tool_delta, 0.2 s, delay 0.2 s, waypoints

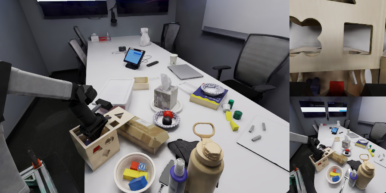R -234 476 411, 31 95 7, 73 -19 -66, 25. Camera 561, -2 52 85, 100 4 0

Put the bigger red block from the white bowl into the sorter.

R506498509498503503493
